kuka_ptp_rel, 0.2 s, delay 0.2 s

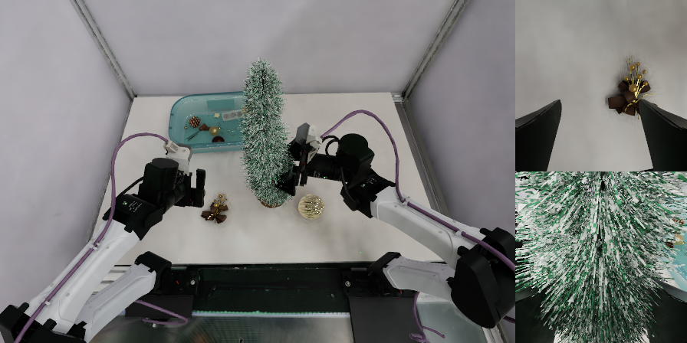R joints 32 70 41 25 -45 -1, 238 -8 261, 21 98 -5, 98 -21 -1, 75. L joints -24 47 39 -35 -11 -9, 231 231 154, 73 -12 -67, -17 -99 0, 83. Camera -125 11 855, 51 3 -86, 1 -100 -3

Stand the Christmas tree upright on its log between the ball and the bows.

R: PTP_REL {A1 0.81, A2 1.58, A3 -3.65, A4 4.90, A5 0.75, A6 0.10}
R: GRIP(35.0)
L: GRIP(84.1)
